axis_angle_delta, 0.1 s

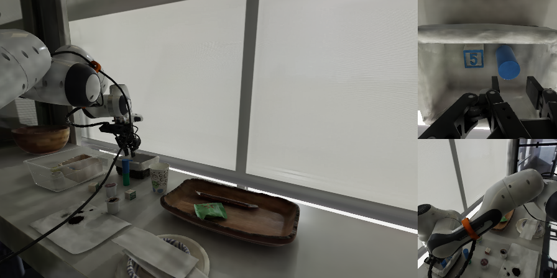R 713 412 103, 15 2 -99, -13 99 0, 38. Camera 0 -457 445, 84 48 -23, 50 -86 4

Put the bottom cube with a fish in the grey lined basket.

position: -4.0 -4.2 3.9; rotation: 0.07 0.60 -0.79 1.1; gripper: 4.3
